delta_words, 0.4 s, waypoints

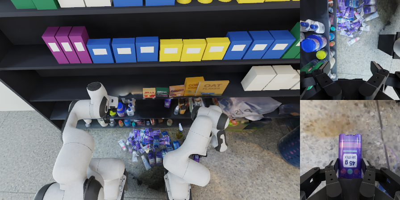R 414 1444 366, -4 97 -25, -98 2 22, 48. L -275 931 497, 2 100 2, 4 2 -100, 85. Camera 1250, 0 83 56, 100 0 0

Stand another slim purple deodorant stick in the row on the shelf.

R right 1 up 40 away 1 tipaway 0 close 40
